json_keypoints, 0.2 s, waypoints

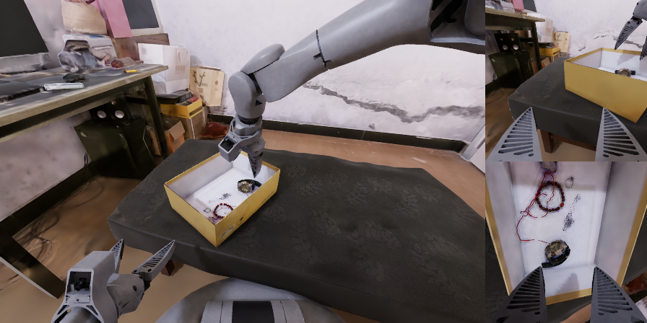R 596 14 123, 38 2 -93, 61 75 27, 91. L 323 265 74, 91 1 -41, 0 -100 -2, 119. Base. Camera 42 24 538, 81 0 -58, 0 -100 0
{"right": {"points": [550.7, 11.3, 233.7, 562.5, -27.3, 107.9, 630.0, 55.4, 137.6]}, "left": {"points": [213.6, 264.5, 122.9, 323.1, 195.8, 72.5, 323.3, 334.9, 75.5]}, "base": [0.0, 0.0, 0.000]}

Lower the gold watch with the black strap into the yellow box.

{"right": {"points": [545.8, -1.5, 274.2, 563.3, -25.9, 145.0, 629.0, 55.4, 188.0]}, "left": {"points": [213.6, 264.5, 122.8, 323.1, 195.8, 72.4, 323.3, 334.9, 75.5]}}
